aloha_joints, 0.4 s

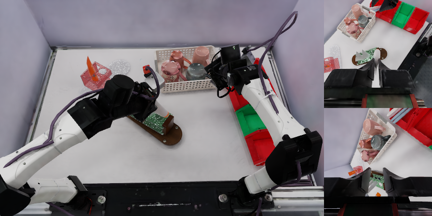R joints 16 87 81 -40 10 66, 400 -187 230, 71 2 -70, -57 -58 -59, 38. L joints -48 70 71 -30 3 3, 241 25 274, 54 -68 -50, -79 -61 -2, 13. Camera -173 2 946, 52 -1 -86, -1 -100 0
[-0.841, 1.230, 1.231, -0.525, 0.047, 0.047, 0.14, 0.280, 1.515, 1.420, -0.703, 0.183, 1.158, 0.42]

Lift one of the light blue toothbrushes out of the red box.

[-0.826, 1.321, 1.204, -0.488, -0.046, 0.055, 0.00, 0.178, 1.709, 1.579, -0.785, 0.127, 1.334, 0.41]
